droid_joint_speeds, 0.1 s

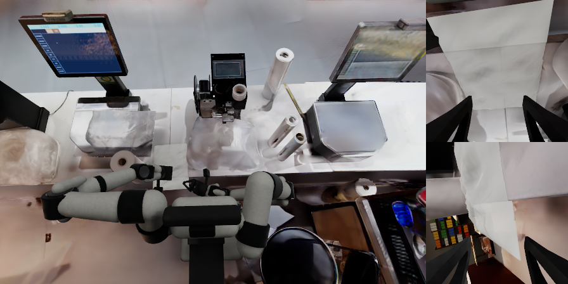R joints -14 36 -92 -96 102 -16 -9, 183 115 17, 32 85 -42, -13 -40 -91, 58. L joints -65 80 -105 -126 -82 -19 -36, 227 218 129, 20 -2 -98, 8 100 0, 54. Camera -15 -30 1208, 35 0 -94, -2 -100 -1

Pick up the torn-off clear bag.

[0.06, -0.18, 0.06, 0.17, 0.01, 0.03, 0.02, 0.35, 0.00, 0.00, 0.00, 0.00, 0.00, 0.00, 0.00, 0.40]
